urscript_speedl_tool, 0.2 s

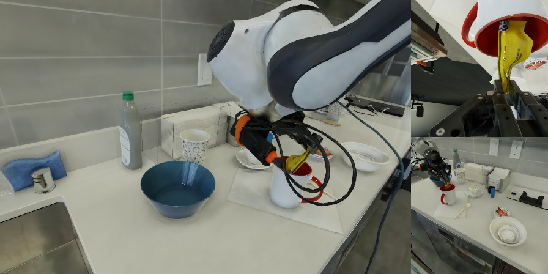R 270 231 469, 73 63 27, -35 0 94, 15. Camera 393, 3 43 90, 100 -8 0

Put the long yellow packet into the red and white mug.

speedl(in_tool([0.033, 0.001, 0.029, 0.02, -0.01, 0.01]), a=5)
rq_move(254)
